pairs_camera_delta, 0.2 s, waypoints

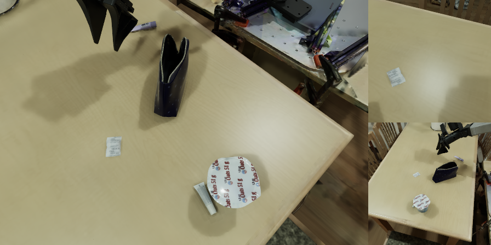R -168 -177 539, -36 92 13, -90 -38 20, 49. Camera 542, -2 -44 -90

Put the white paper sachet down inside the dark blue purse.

position x=+0 y=+41 z=+4 rotation rx=+0.4 ry=-3.3 rz=-9.4 grip=-1
